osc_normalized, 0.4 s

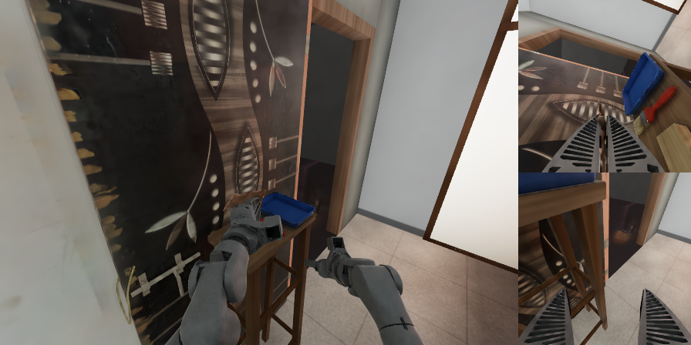R 533 -225 -378, 77 2 -64, 0 -100 -2, 119. L 479 31 -75, 98 -17 -11, -15 -23 -96, 10. Base. Camera -112 24 266, 93 0 -37, 0 -100 0

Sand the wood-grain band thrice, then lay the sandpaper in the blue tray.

[0.000, 0.000, 0.000, 0.000, 0.000, 0.000, -0.98, 0.258, 0.084, 0.431, -0.441, -0.048, 0.069, 1.00, 0.000, 0.000, 0.000]
